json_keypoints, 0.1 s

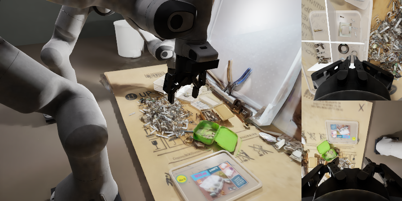R 329 -303 302, -3 1 -100, -100 1 3, 85. L 604 186 35, -1 1 -100, -88 -47 0, 11. Camera -20 -766 647, 38 76 -53, 90 -44 0
{"right": {"points": [332.2, -303.8, 421.6, 381.3, -303.5, 300.2, 276.4, -302.7, 303.1]}, "left": {"points": [604.6, 185.5, 154.9, 590.0, 179.1, 34.9, 617.4, 193.7, 34.8]}}

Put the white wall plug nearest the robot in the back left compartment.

{"left": {"points": [606.4, 184.8, 155.8, 591.6, 178.4, 35.9, 619.1, 193.0, 35.8]}}
